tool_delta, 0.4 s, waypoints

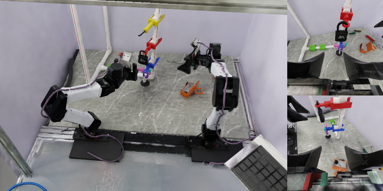R 207 915 1079, -86 21 47, 48 1 88, 87. L -77 922 1042, 37 11 92, 93 0 -37, 69. Camera 1165, -1 74 68, 100 1 0

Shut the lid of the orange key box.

R447501464506501499499 L486479480501483499501
